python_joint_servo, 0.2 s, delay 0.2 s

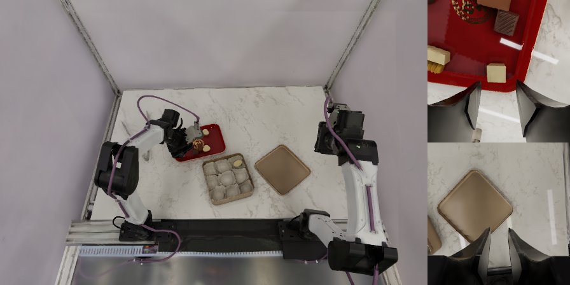R joints -8 58 67 -58 0 0, 247 -339 251, 66 -9 -75, -13 -99 0, 23. L joints -16 101 65 -37 15 51, 336 191 57, 20 -34 -92, -93 -37 -6, 45. Camera -164 13 974, 51 3 -86, 0 -100 -3
right.servo_j([-0.148, 1.015, 1.174, -1.006, 0.005, 0.001])
right.gripper.move(0.023)
left.servo_j([-0.275, 1.768, 1.130, -0.639, 0.263, 0.893])
left.gripper.move(0.045)

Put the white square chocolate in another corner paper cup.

left.servo_j([-0.275, 1.890, 1.177, -0.637, 0.265, 0.893])
left.gripper.move(0.044)
